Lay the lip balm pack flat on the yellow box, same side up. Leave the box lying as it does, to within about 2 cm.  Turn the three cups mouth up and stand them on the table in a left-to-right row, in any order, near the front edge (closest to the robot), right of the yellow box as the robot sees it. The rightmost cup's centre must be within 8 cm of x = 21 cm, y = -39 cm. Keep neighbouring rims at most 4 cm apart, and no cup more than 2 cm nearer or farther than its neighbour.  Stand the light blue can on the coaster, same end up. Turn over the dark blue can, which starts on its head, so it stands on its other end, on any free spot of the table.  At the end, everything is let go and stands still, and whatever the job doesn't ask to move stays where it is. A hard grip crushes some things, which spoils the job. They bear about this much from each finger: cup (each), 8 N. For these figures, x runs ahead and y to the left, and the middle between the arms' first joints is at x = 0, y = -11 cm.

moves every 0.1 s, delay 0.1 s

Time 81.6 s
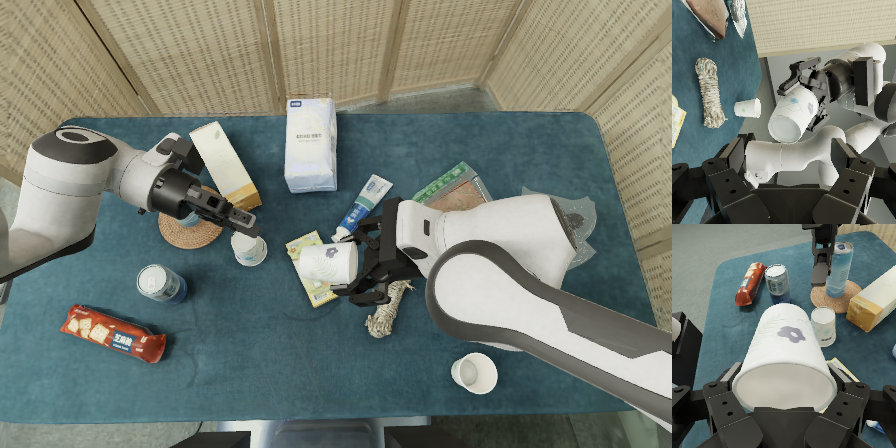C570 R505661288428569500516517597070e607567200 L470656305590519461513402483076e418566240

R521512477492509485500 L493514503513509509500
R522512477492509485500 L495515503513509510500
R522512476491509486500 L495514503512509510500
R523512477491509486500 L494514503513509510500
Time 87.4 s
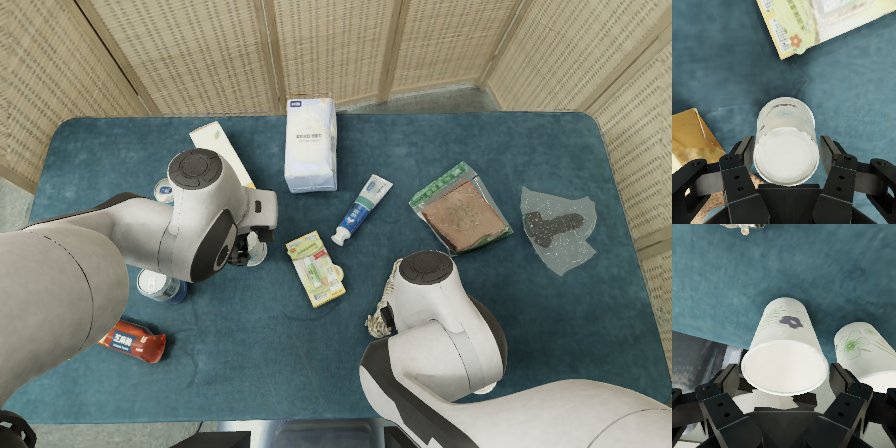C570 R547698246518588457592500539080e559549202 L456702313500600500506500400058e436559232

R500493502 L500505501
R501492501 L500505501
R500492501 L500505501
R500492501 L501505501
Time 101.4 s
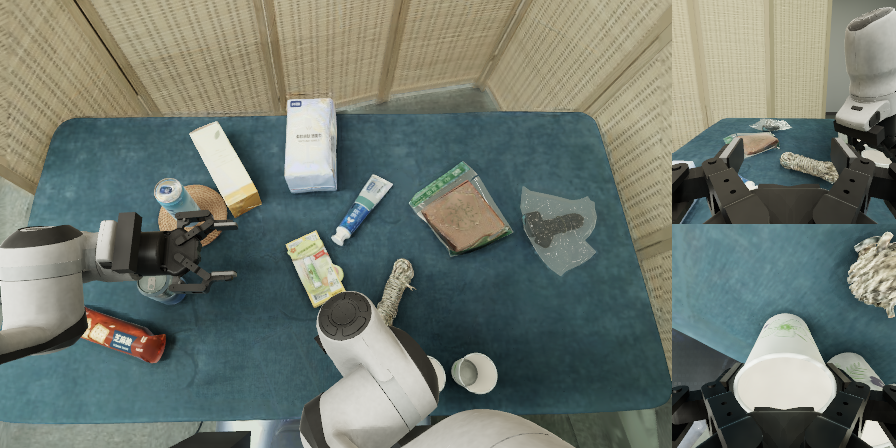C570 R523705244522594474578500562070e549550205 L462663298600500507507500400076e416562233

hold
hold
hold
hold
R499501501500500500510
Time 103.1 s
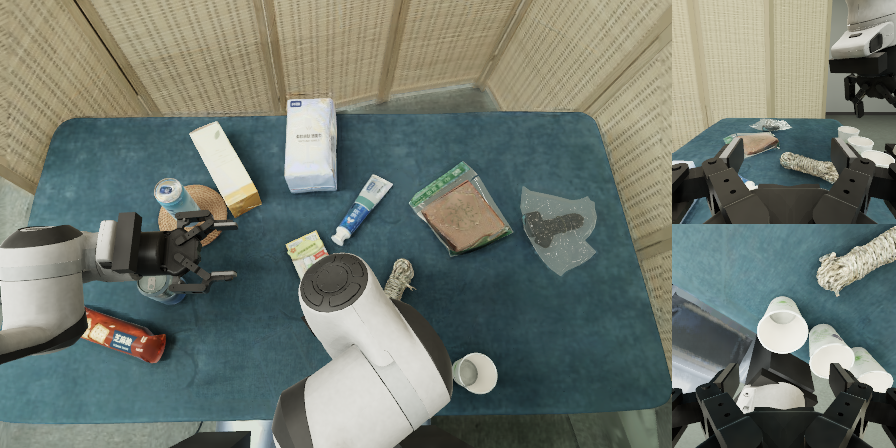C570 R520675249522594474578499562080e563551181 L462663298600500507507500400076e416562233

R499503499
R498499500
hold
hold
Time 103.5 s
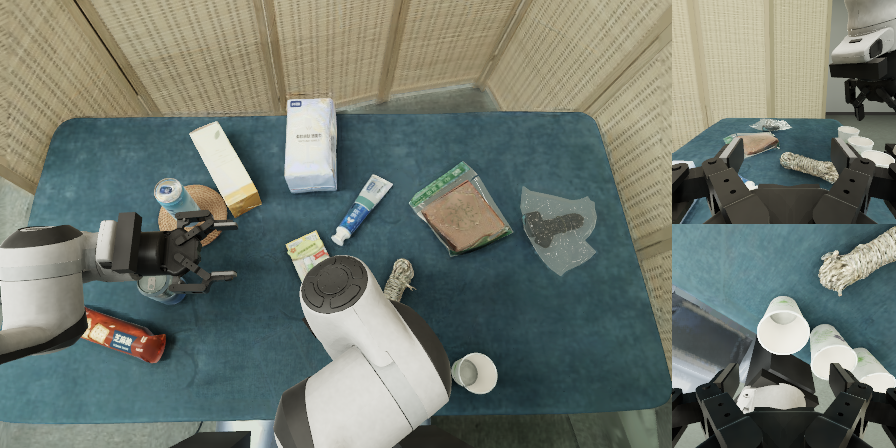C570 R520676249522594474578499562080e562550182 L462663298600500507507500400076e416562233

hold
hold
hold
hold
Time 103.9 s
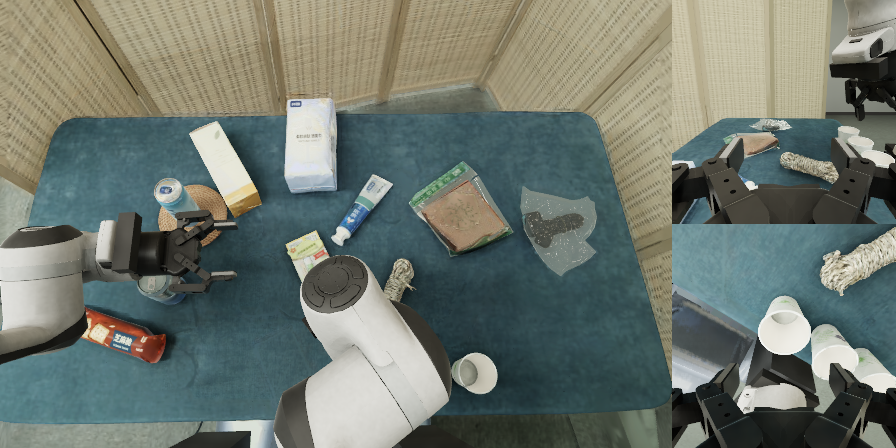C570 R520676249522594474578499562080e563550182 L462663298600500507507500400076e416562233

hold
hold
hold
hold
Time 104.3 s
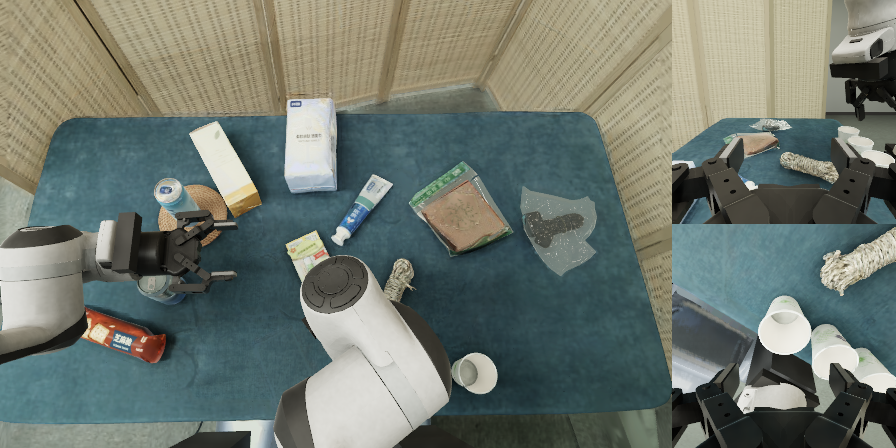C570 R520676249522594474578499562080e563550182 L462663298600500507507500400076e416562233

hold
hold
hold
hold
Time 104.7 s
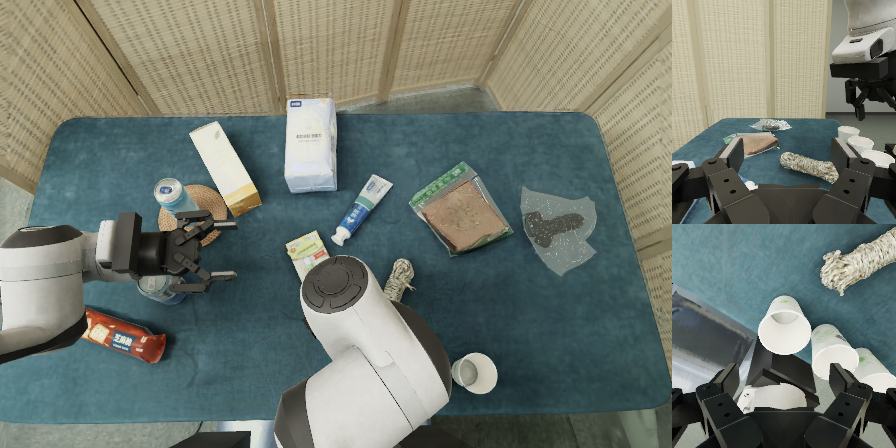C570 R520676249522594474578499562080e563550182 L462663298600500507507500400076e416562233

done
